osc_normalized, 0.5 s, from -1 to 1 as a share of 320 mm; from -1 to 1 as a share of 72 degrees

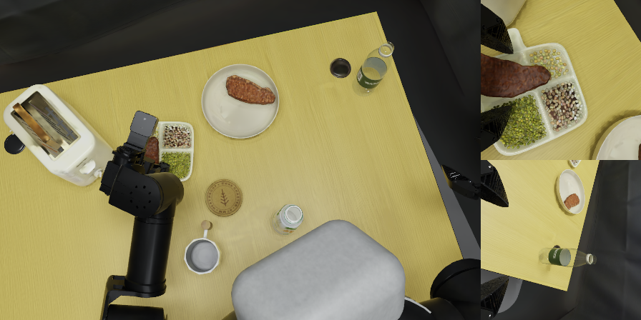R 268 -441 236, 74 32 -60, 40 -92 0, 92. L 465 226 51, 34 -11 -93, -57 -81 -12, 72. Camera 158 59 1127, 22 -6 -97, -25 -97 0

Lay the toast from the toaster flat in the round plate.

[0.000, 0.000, 0.000, 0.000, 0.000, 0.000, -1.00, -0.016, 0.005, 0.067, -0.021, -0.090, 0.116, -0.45]
